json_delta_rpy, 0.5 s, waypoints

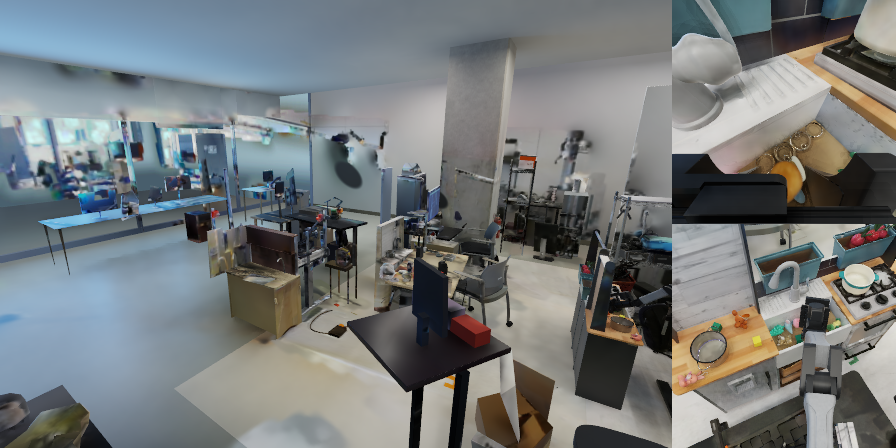R 581 -315 84, 71 -43 -56, -52 -85 0, 66. Camera 1027 2990 1475, 56 -79 -25, -81 -58 0

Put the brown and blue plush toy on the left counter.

{"arm": {"position": {"x": -2.0, "y": -3.2, "z": -1.2}, "rotation": {"roll": 0.0, "pitch": -0.1, "yaw": -0.5}}}
